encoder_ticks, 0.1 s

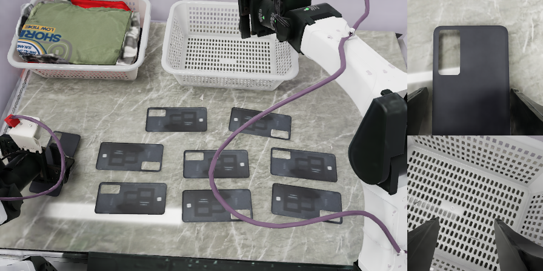R joints 19 129 116 -19 1 0, 593 -109 174, 81 27 -53, 31 -95 0, 58. L joints 27 83 17 27 31 23, 298 377 21, 83 -15 -54, -18 -98 0, 84. Camera 9 12 702, 46 0 -89, 1 -100 0
2259,3517,3367,1827,2055,2046,58,2361,2987,2244,2350,2406,2309,84

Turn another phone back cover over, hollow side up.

2259,3517,3367,1827,2055,2046,58,2360,2999,2245,2351,2410,2314,86
